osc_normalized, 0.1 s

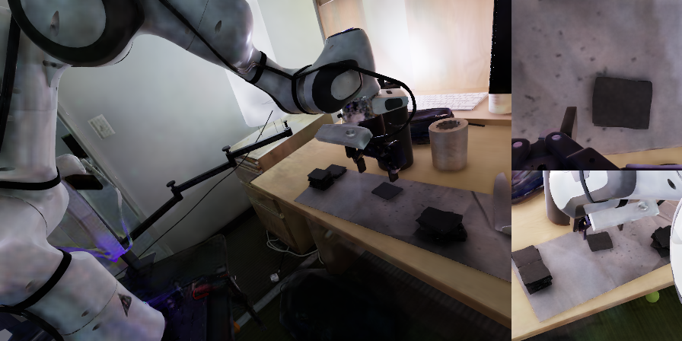R 654 142 62, 0 -2 -100, -30 95 -2, 88. Camera 387 -373 457, -1 91 -42, 91 -17 -38

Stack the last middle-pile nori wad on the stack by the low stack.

[-0.003, 0.000, -0.049, 0.001, 0.004, -0.014, -1.00]
